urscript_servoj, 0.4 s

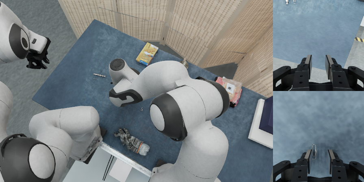R joints 25 33 28 -125 -31 151 68, 311 202 25, -1 0 -100, -61 -80 0, 25. L joints 36 -44 18 -155 14 113 75, 179 519 312, 0 0 -100, -97 -25 0, 22. Camera 24 -47 1021, 31 16 -94, 46 -89 0
servoj([0.4287, 0.5755, 0.4892, -2.1820, -0.5337, 2.6401, 1.1952]) # right
rq_move(180) # right
servoj([0.6332, -0.7634, 0.3109, -2.7128, 0.2376, 1.9643, 1.3020]) # left
rq_move(189) # left

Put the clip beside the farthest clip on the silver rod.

servoj([0.4220, 0.5647, 0.4980, -2.1703, -0.5276, 2.6116, 1.1804]) # right
rq_move(188) # left
